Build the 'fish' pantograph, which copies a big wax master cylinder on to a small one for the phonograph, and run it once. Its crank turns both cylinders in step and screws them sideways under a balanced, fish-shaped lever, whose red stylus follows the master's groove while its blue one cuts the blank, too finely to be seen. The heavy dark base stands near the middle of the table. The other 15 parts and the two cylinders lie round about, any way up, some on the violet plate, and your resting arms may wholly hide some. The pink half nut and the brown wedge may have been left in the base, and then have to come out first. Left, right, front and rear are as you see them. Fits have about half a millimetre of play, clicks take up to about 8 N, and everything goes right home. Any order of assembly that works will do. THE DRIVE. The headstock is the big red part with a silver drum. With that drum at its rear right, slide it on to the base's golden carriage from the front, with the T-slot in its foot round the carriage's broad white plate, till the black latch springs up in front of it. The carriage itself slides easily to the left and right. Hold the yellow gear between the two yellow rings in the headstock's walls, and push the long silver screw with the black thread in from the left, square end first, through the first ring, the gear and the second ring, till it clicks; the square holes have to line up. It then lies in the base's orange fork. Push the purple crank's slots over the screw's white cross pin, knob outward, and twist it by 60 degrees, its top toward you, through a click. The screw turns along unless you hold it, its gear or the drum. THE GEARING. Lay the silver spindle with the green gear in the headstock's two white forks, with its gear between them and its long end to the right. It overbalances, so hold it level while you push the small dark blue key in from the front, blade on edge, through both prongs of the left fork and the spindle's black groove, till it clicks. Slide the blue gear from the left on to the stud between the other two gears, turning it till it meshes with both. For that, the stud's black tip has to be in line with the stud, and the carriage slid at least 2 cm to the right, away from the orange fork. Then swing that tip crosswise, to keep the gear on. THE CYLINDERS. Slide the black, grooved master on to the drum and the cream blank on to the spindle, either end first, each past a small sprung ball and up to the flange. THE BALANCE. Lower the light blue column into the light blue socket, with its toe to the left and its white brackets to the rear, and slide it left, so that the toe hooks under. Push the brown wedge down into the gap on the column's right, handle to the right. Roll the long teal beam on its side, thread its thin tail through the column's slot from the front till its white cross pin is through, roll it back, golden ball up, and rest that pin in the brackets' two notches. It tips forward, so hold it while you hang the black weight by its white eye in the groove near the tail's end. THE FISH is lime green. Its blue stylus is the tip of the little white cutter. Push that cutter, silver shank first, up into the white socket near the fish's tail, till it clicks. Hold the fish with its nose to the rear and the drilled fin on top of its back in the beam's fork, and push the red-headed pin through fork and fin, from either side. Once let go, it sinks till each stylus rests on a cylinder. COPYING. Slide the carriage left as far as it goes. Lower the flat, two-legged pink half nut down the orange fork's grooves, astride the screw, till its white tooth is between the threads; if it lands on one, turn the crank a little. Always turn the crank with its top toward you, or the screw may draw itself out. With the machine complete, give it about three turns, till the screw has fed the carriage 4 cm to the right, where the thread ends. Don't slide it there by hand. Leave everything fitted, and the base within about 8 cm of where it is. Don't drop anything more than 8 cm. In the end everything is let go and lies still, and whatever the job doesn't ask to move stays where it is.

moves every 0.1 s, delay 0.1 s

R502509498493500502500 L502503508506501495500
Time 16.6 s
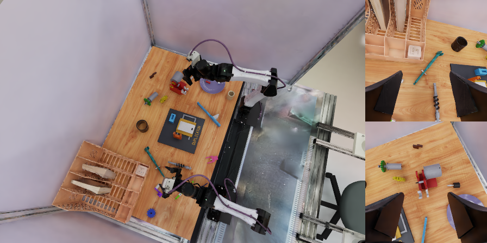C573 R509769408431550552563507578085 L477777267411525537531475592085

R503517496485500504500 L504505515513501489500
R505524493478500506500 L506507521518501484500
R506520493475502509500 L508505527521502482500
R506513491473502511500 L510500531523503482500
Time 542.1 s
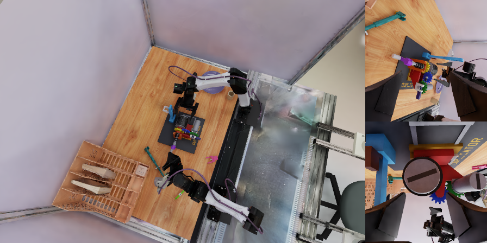C573 R503809353486585450596499471078 L485781288434547559492418556084

R499500504
R499499502
hold
hold
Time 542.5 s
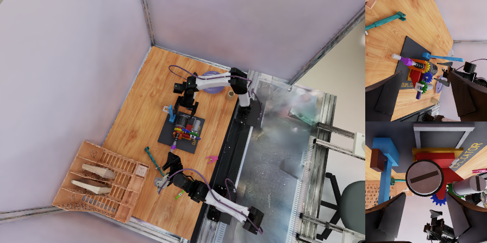C573 R503810355485587454596501471078 L485781288434547559492418556084

hold
hold
R507494511501498500479
R514488523503496500479
R521484535506494500485
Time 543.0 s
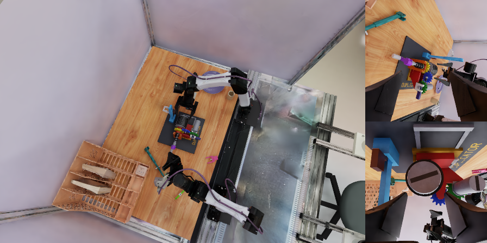C573 R504809356485588454596501471065 L485781288434547559492418556084

R519487529505494500500
R526493527506492499500
R531498525506489497500
R536500531507488496500
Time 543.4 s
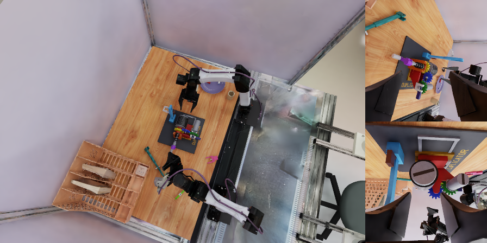C573 R508804365485589458597505475057 L485781288434547559492418556084

R529501525505491497500
R532501524505490497500
R536502521505488497500
R543504525505487497500
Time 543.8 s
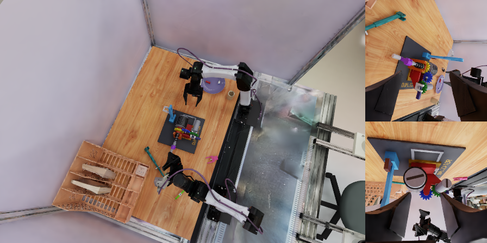C573 R515802374488592462598505482057 L485781288434547559492418556084

R537506519504489496500
R542509517503488494500
R545510514502487493500
R552511517501486492500
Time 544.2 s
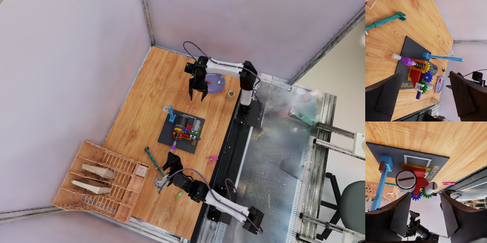C573 R524801381490593466599507491057 L485781288434547559492418556084

R543509513500489493500
R544508511500487493500
R547509509499485493500
R554510511498484492500
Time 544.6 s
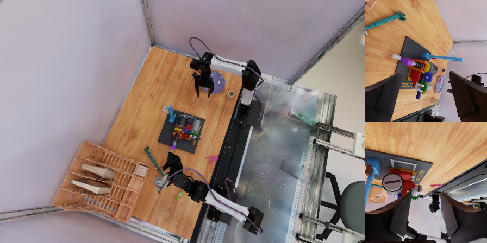C573 R534801386495594467600505501057 L485781288434547559492418556084

R545509509498488493500
R544512510497487493500
R544516511496485493500
R550520514495484492500
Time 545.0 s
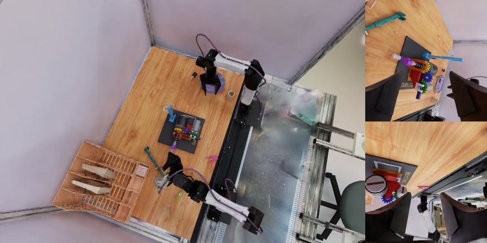C573 R545802391500594467599503511057 L485781288434547559492418556084

R541517511495487493500
R539520510495486493500
R539523511494485494500
R544529514492484493500
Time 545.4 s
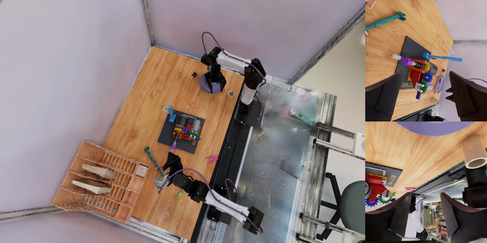C573 R555805396506594466598502521057 L485781288434547559492418556084

R535525512493488494500
R532526510493487495500
R529525507493487496500
R531525505492488496500
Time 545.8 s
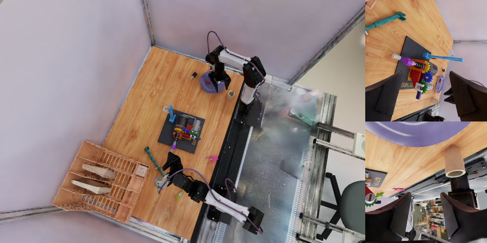C573 R564810401511593464595501530057 L485781288434547559492418556084

R529524505492490495500
R522519502493492495500
R519516500493493496500
R518515498493494496500
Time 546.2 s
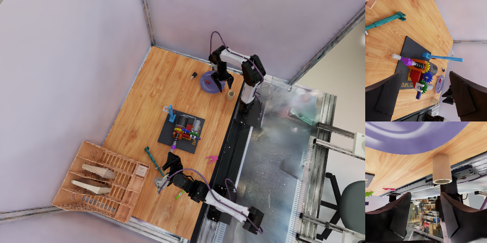C573 R570814403514591462593501537057 L485781288434547559492418556084

R519515497493494496500
R519515497493495495500
R518515496493495495500
R518514496493495495500
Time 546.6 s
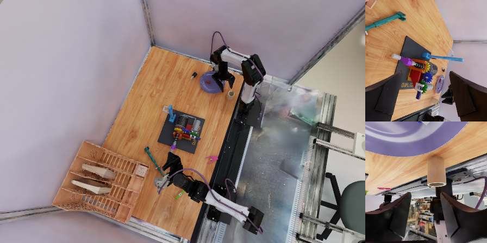C573 R572815404515591461591503540057 L485781288434547559492418556084

R518514496492496495500
R515512495493496495500
R513511495493497495500
R510510493494498495500
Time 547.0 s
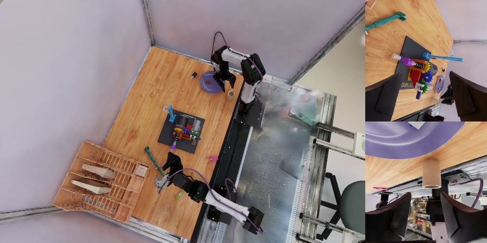C573 R575816405516590460590503543057 L485781288434547559492418556084

R510509493494498495500
R509509492494499495500
R510509492494499495500
R508508493495499496500
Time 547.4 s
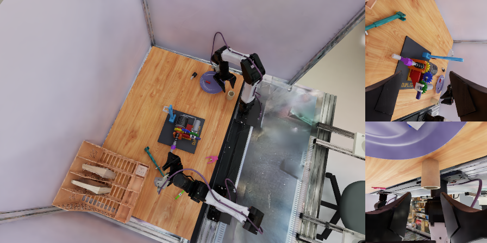C573 R576817405517589459590503544057 L485781288434547559492418556084

R505504497497499498500
hold
hold
hold
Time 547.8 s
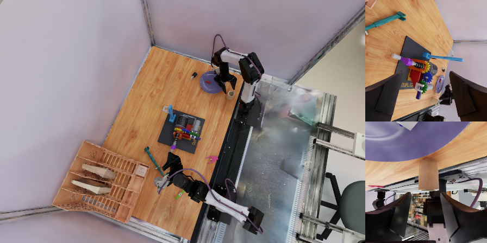C573 R577819404520587456590502544057 L485781288434547559492418556084

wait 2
R505506495500501500500
R510511491501502500500
R512514488
R509513491503502501500
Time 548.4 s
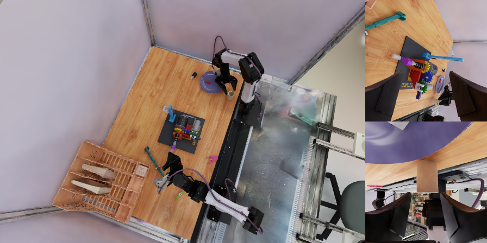C573 R580821401521586453590502543057 L485781288434547559492418556084

R504510496505501503500
R503509498505501503500
R502507498504501503500
R501507498503501502500
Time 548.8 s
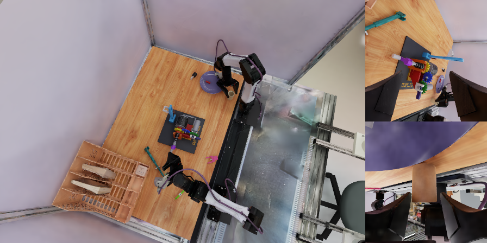C573 R582825398521586453590501543057 L485781288434547559492418556084

R500507498503500502500
R500507498503500502500
R500506497503500502500
R499504499503500502500
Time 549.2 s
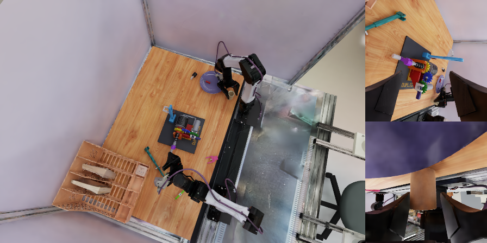C573 R583827397520586454591501542057 L485781288434547559492418556084

R499502499
hold
hold
R498500499
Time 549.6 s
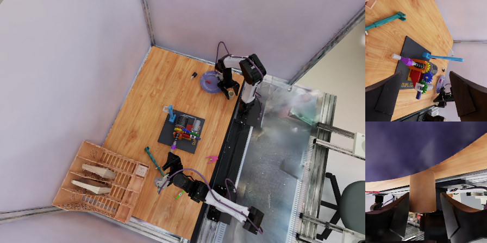C573 R583828397520587455591501543057 L485781288434547559492418556084

R498500499
R498500499
R498499499
R498499499
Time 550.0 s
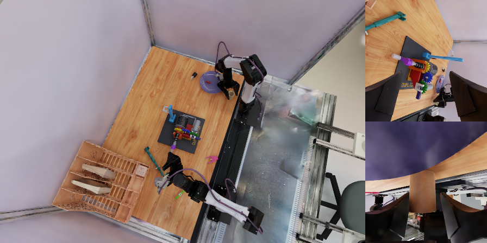C573 R583828397519588456590502543057 L485781288434547559492418556084

hold
hold
R499499499500501500460
R500499500500501500460
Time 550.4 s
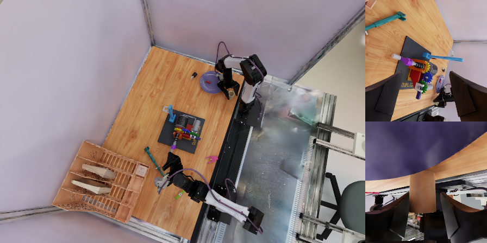C573 R583828397519588456590502543051 L485781288434547559492418556084

R500499500500501500460
R500499500500501500460
R499500499500500500460
R499500499500500500460
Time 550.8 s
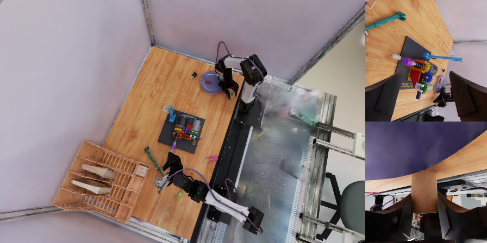C573 R583828397519588456591502542042 L485781288434547559492418556084

R500493499
R500486499
R501473499
R501462499
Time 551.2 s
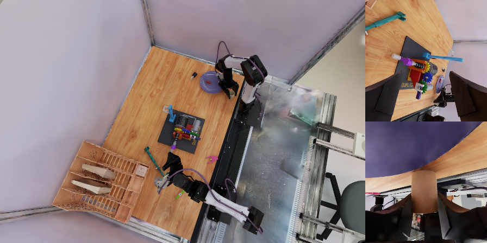C573 R583827397518589457591502542042 L485781288434547559492418556084

R500467500
R500477499
R502488496496500498490
R502492498496500498490
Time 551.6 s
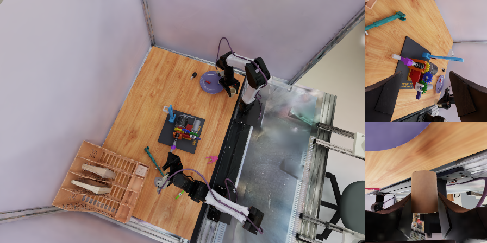C573 R583819397518589458591502542042 L485781288434547559492418556084

R501494500
R500495500
R499496501
R499498501
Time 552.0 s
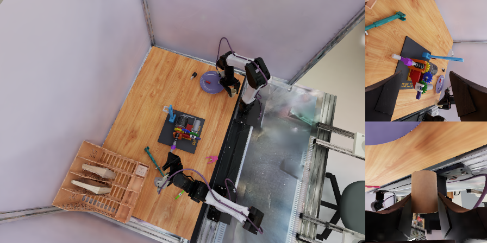C573 R584818397519588457591502542042 L485781288434547559492418556084

hold
hold
hold
hold
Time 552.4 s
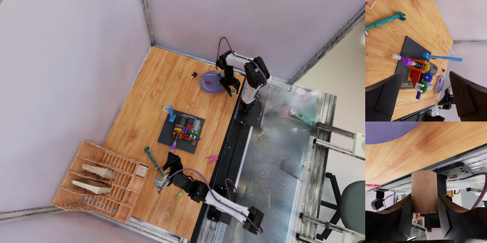C573 R583818397519588456591501542042 L485781288434547559492418556084

hold
R493501498499494506490
R487501496498488511490
R481501494497483516490
R476501493497480519490
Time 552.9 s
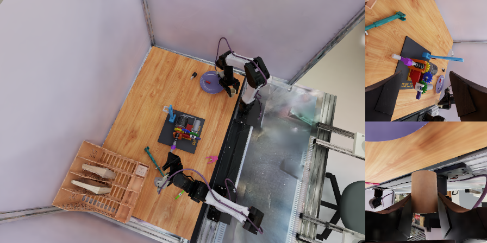C573 R582818396518587455588506546042 L485781288434547559492418556084

R474502493497479521490
R473502494497480522490
R473503494497480523490
R472503493497480524490
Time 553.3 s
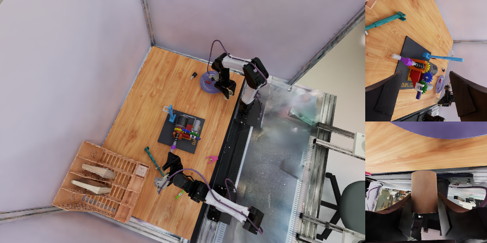C573 R577817393513587452576522562042 L485781288434547559492418556084

R472503492497479524490
R471502491497479525490
R471501491498479525490
R471500490497480526490
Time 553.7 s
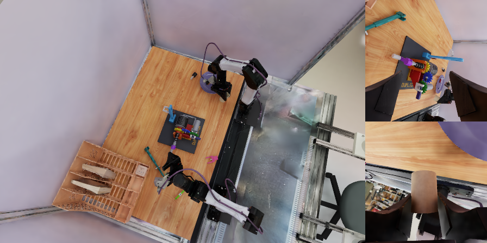C573 R571817389508586449557538573042 L485781288434547559492418556084

R471500489497480526490
R470499489497480527490
R469498489497480527490
R468498489497480528490
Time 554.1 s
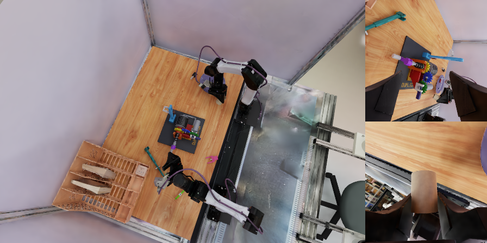C573 R566818385503583445534551579042 L485781288434547559492418556084

R468497490497480528490
R468498489496480528490
R468498490496480528490
R468498490496480528490
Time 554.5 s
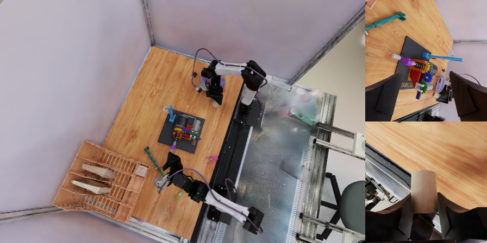C573 R560817382498580441508559580042 L485781288434547559492418556084

R468499489495480528490
R468499489495480528490
R467499488494480528490
R467499487494480528490
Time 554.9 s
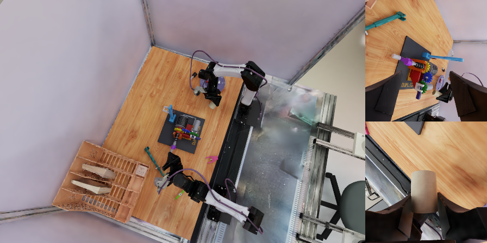C573 R554817379494577436480562576042 L485781288434547559492418556084

R466498486494481529490
R466497485494481529490
R466496484493481529490
R466495484493481529490
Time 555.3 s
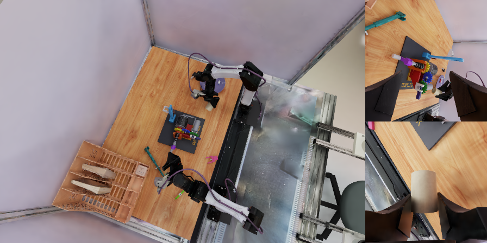C573 R548816375492572431455559567042 L485781288434547559492418556084

R466495482493481529490
R467494481493482530490
R467493480493483530490
R469493481492484528490
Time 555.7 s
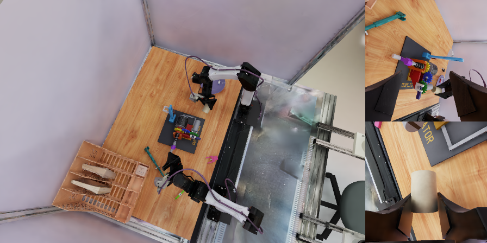C573 R542816371491566425432551553042 L485781288434547559492418556084

R472493485493488524490
R475493486494490522490
R478493487495492519490
R479493487495492518490
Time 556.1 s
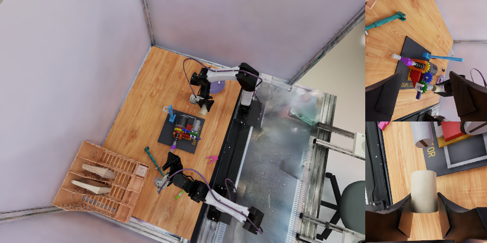C573 R537815368490561421419541542042 L485781288434547559492418556084

R480493489495493516490
R481493490495494516490
R482494490495494515490
R482494488495494515490
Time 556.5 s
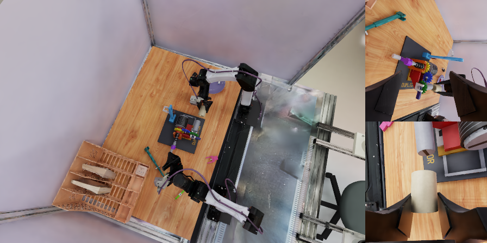C573 R535814366490558419413534536042 L485781288434547559492418556084

R484494490495496513490
R485495492496498511490
R487495495496499509490
R488495495497499508490
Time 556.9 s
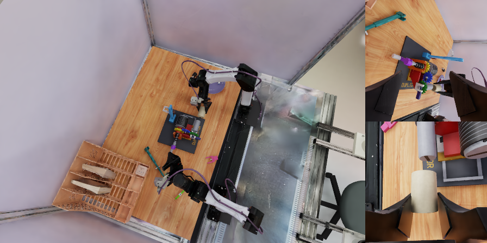C573 R534814364490556418410530532042 L485781288434547559492418556084

R489495495497499508490
R489496495497500507490
R490496496497500506490
R493497497498500505490
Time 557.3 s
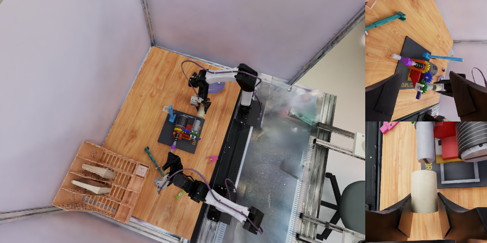C573 R532814363488555417409527531042 L485781288434547559492418556084

R496498498
R498499499
hold
hold
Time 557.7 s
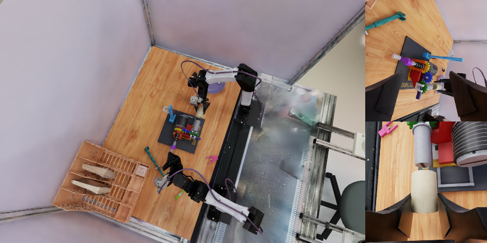C573 R530813363486553416408524530042 L485781288434547559492418556084

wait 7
R502503499498500500490
R502506498496501501490
R502509497494501502490
R502512497492501503490
R500510497494501503490
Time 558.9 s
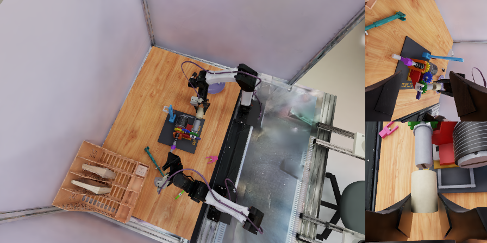C573 R531814362486551415408524529042 L485781288434547559492418556084

R499508499495501502490
R499507501497501500490
R499505499497501499490
R499505497497502498490
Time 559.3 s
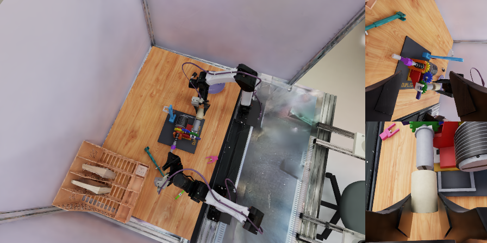C573 R530815361485548413407522528042 L485781288434547559492418556084

R498504496498502498490
R499505494498502498490
R499506493498502498490
R501506493498501498490
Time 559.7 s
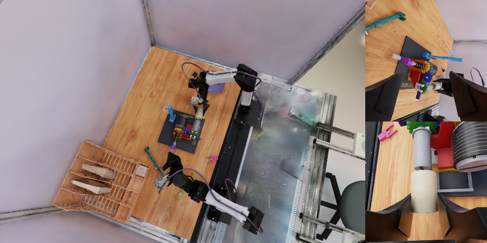C573 R529815361484547413407521529042 L485781288434547559492418556084

R501504495
R501502497
R501502498498501498490
R502502498498501498490
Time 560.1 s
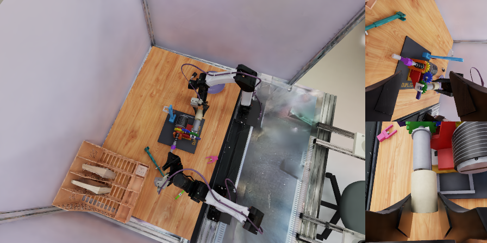C573 R529816360484547413407521529042 L485781288434547559492418556084

R502502498498501498490
R502502498
R502502499
hold
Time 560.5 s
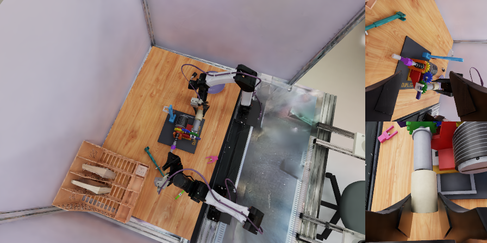C573 R529816359484546413407523530042 L485781288434547559492418556084

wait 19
R500500499
R499500497
R498500496
R498500495
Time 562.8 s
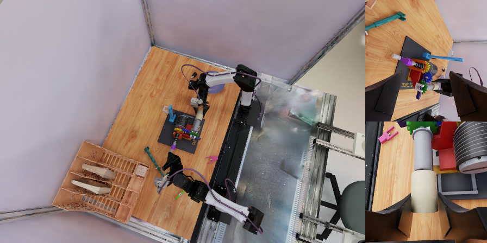C573 R530816359484546413407524530042 L485781288434547559492418556084

R497499494
R497499493
R497498493
R497497493
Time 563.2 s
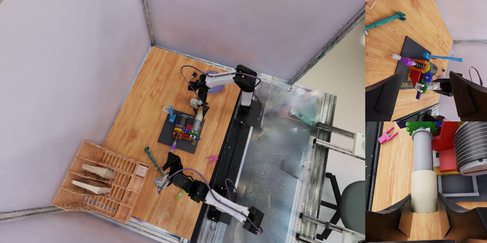C573 R529817358484546413408524529042 L485781288434547559492418556084

R496497493
R495496492
R495496491501498503490
R495495490501498504490
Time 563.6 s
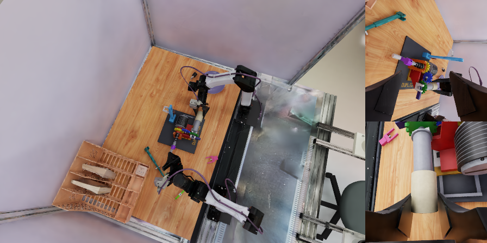C573 R530817357484546413409528531042 L485781288434547559492418556084

R494495491501498504490
R495495493501498504490
R496496496501499503490
R497496498501500503490
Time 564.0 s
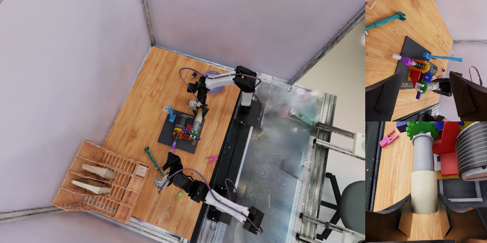C573 R529817355485545412408526529042 L485781288434547559492418556084

R497496499501500503490
R497496499501499503490
R497496499502499503490
R498496499501499503490
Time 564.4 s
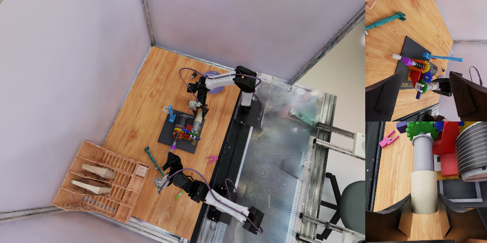C573 R529817355485545412408526529042 L485781288434547559492418556084

R497496500501500503490
R498497500
R499497500
R499498500
